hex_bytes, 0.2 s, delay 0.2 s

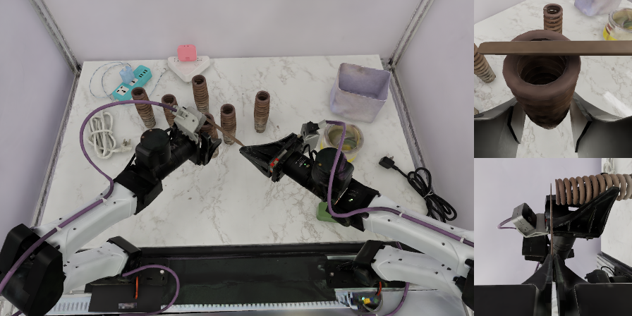R 20 649 390, -75 3 66, 2 100 -2, 3. L -75 737 485, 63 18 75, 76 1 -65, 47. Camera 936, -1 87 49, 100 1 0

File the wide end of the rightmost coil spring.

800800800800800800FFF7E78008058067E27FAF80
